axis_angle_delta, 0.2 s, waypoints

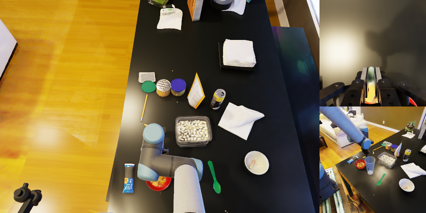R 472 70 89, 0 1 -100, -5 -100 -1, 8. Camera 199 46 1116, 46 0 -89, 0 -100 0

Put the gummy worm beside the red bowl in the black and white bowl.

position: 0.0 0.0 1.8; rotation: -0.15 -0.99 -0.01 0.2; gripper: 0.0
